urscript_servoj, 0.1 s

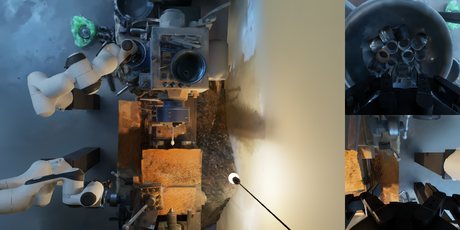R joints -1 -39 -1 -154 0 111 45, 321 -253 309, -5 1 -100, -100 1 5, 85. L joints 14 49 17 -116 -26 166 146, 464 599 -79, 0 13 -99, -63 77 10, 36. Camera 689 141 1981, 3 0 -100, 100 1 3
servoj([-0.0087, -0.6893, -0.0139, -2.6854, -0.0007, 1.9446, 0.7861]) # right
rq_move(0) # right
servoj([0.2460, 0.8555, 0.3008, -2.0273, -0.4567, 2.8974, 2.5567]) # left
rq_move(146) # left

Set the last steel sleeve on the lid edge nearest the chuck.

rq_move(157) # left
